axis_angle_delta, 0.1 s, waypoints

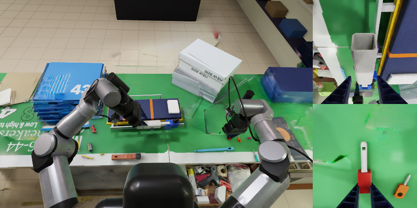R 423 -461 15, 3 0 -100, 9 -100 0, 18. L 443 3 165, 4 -47 -88, 100 6 2, 40. Camera -5 -1 922, 59 -6 -81, -4 -100 4

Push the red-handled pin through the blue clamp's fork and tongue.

right position: 0.0 0.0 2.0; rotation: -0.66 -0.32 0.68 0.2; gripper: 0.0
left position: -1.0 0.0 1.0; rotation: -0.88 -0.48 0.01 9.9; gripper: 3.9
